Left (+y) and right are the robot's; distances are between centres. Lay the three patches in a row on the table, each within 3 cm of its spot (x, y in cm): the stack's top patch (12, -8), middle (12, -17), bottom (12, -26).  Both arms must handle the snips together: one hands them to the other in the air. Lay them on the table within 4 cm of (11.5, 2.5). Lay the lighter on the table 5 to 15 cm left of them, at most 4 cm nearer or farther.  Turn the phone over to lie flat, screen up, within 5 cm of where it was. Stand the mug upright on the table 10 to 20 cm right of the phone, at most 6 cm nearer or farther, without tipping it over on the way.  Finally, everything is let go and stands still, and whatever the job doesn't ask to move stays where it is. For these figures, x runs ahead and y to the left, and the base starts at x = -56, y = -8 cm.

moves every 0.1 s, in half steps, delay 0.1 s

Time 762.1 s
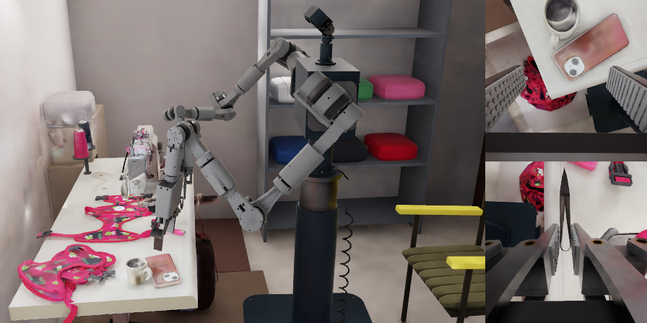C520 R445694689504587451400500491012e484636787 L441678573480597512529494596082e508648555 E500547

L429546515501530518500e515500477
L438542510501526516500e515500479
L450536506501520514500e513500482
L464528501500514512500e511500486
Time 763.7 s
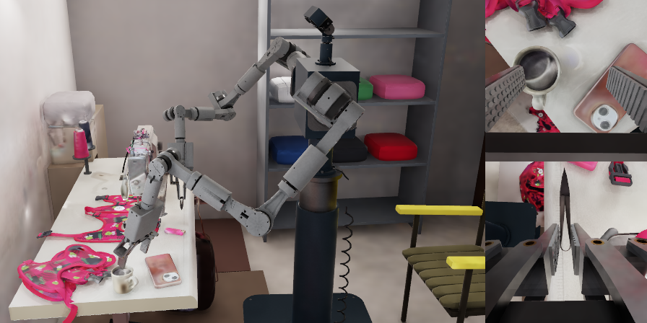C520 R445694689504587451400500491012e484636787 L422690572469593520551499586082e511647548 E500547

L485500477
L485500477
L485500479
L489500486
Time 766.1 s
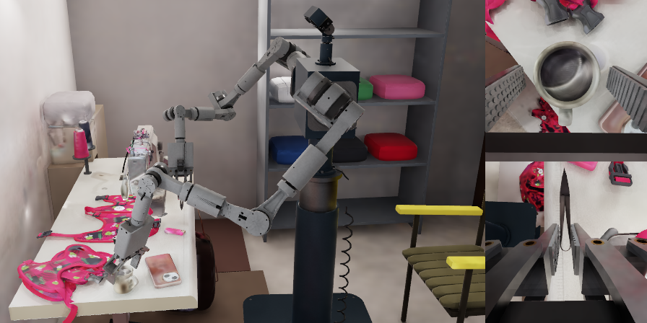C520 R445694689504587451400500491012e484636787 L416699565468593520551499586082e511646546 E500547

L500504500
L500504500
L500506500
L500506500
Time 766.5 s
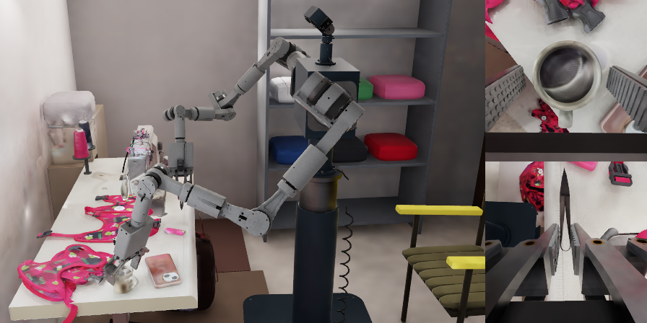C520 R445694689504587451400500491012e484636787 L416699565468593520551499586082e511646546 E500547

hold
hold
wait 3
L500500500500500500468
L500500500500500500468
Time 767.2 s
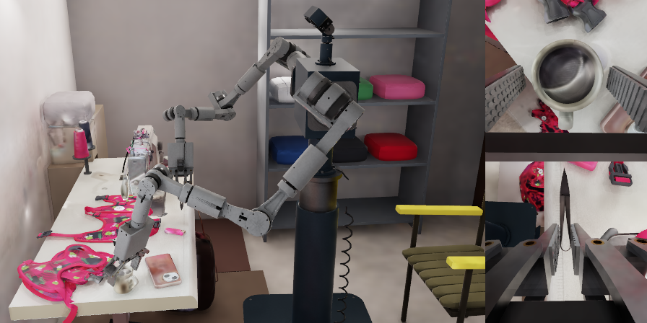C520 R445694689504587451400500491012e484636787 L416700565468593520551499586078e511646546 E500547

L500500500498500500476
L502502500498500500491
L500500500500500500491
L500500500500500500491
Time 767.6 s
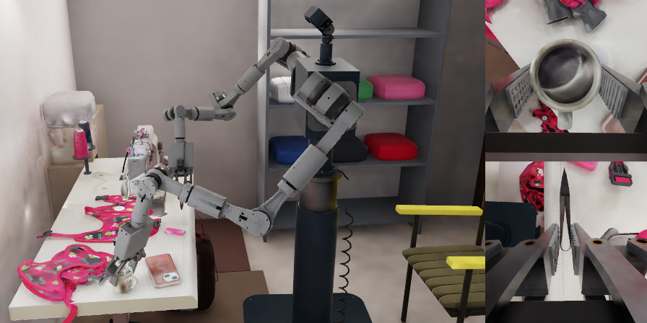C520 R445694689504587451400500491012e484636787 L416700566468593519551500586059e511646546 E500547

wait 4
L500488500
L500476500
L498472500
L498474500
L498474500
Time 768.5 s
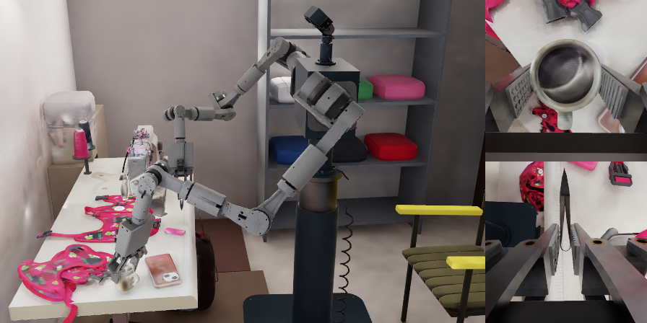C520 R445694689504587451400500491012e484636787 L417697566469593519551499586059e510646546 E500547

L498472500
L498472500
L498472500
L498484498
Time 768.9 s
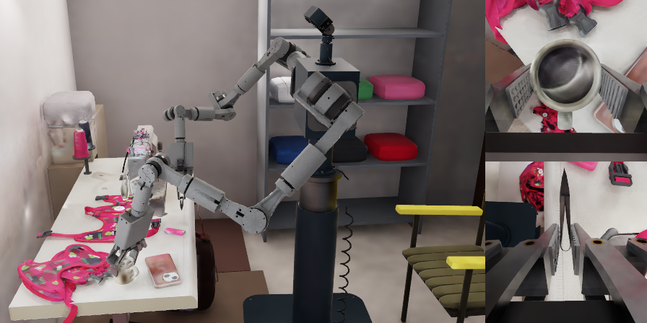C520 R445694689504587451400500491012e484636787 L417691566469593519551499586059e509644545 E500547

L498496500
hold
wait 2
L505502528500508500490e500502506
L518508603500530500490e497506520
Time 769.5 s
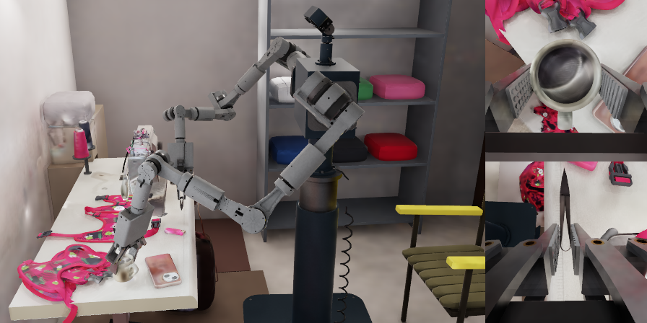C520 R445694689504587451400500491012e484636787 L417690567470593519553499585059e508644547 E500547

L545516686498556502490e495510538
L577522733498572502490e494514550
L607524735500574498490e492512554
L610520693502564498490e494510546
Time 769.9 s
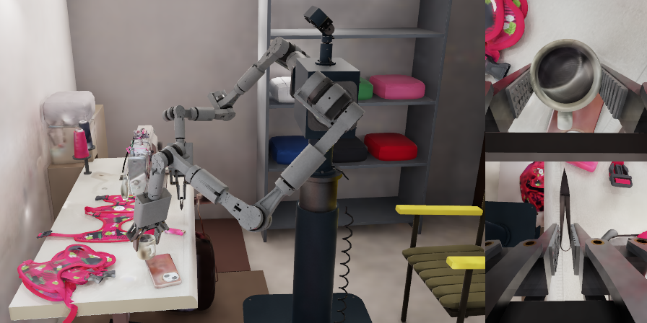C520 R444694689505587451400500490012e484636787 L434694612482593532587499550059e507646554 E500547

L577514617500540498490e499506530
L530506541500514500490e500502512
L504500506
hold
